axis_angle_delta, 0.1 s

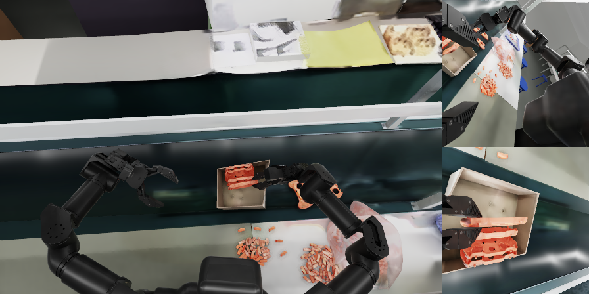R 505 -124 107, 2 57 -82, 97 20 17, 18. L 358 208 305, -33 -87 -37, -74 49 -46, 98. Camera 61 22 1287, 46 2 -89, 7 -100 1

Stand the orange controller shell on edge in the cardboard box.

right position: -0.1 0.0 -1.8; rotation: -0.23 0.97 -0.02 1.1; gripper: 0.0
left position: 0.0 0.0 0.0; gripper: 9.8
